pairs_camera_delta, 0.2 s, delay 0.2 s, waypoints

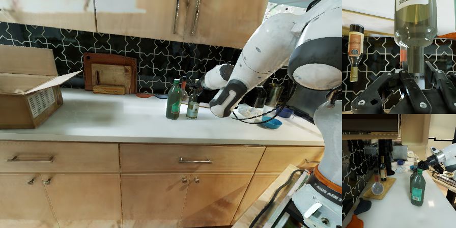R 147 -154 922, -21 1 98, -98 -2 -21, 36. Camera 445, 10 -89 -44

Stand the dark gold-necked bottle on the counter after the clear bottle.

position x=+2 y=+4 z=+1 rotation rx=-0.8 ry=+0.3 rz=-0.1 grip=+18
